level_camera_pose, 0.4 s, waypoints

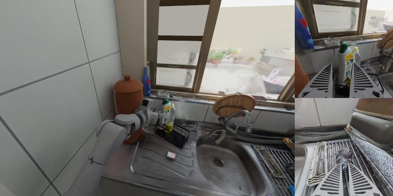R 787 649 333, 36 57 74, 90 0 -43, 16. L 74 440 608, 50 35 79, 85 0 -53, 56. Base. Camera 700, 0 50 87, 100 0 0
R697662333536557574590500457016 L519610402550535579585500447056 B500500500

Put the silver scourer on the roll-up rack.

R697663333536556574590500456014 L518610402550536579585500447058
